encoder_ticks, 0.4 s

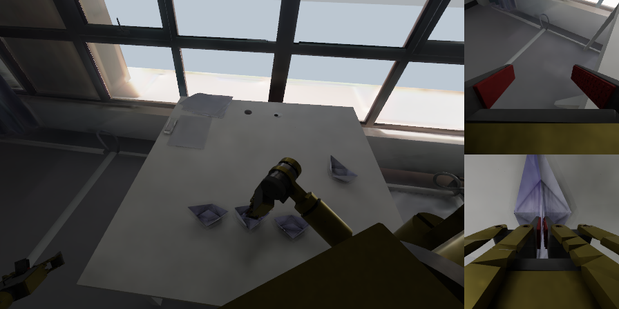R joints -91 98 -119 112 -6 -98 -32, 427 -273 63, 24 16 -96, -84 53 -12, 4. L joints -78 -89 105 -106 18 49 -21, 554 433 67, 73 2 -68, 1 -100 -1, 83. Torso joints 295. Base. Head -24 46. Camera 56 -27 845, 64 -29 -71, -41 -91 0
1011,3162,693,3321,1980,931,1682,4,1162,1038,3246,843,2252,2608,1809,83,295,0,0,2048,1774,2568

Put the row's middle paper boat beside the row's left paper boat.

1006,3137,669,3312,1995,952,1712,26,1162,1038,3246,843,2252,2608,1809,83,295,0,0,2048,1775,2568
